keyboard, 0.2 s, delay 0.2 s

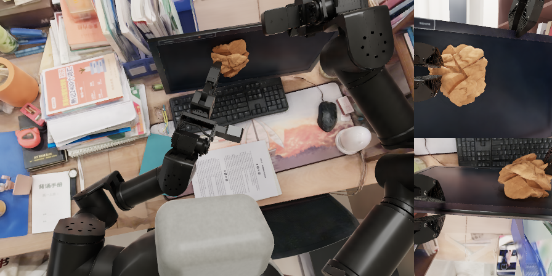R 215 702 470, -11 88 47, -20 -48 85, 19. L 34 796 391, 33 12 94, -4 99 -12, 9. Camera 1118, 0 98 21, 100 0 0

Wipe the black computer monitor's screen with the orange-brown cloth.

R> s1 z12 L> d14 f1 s23 x9
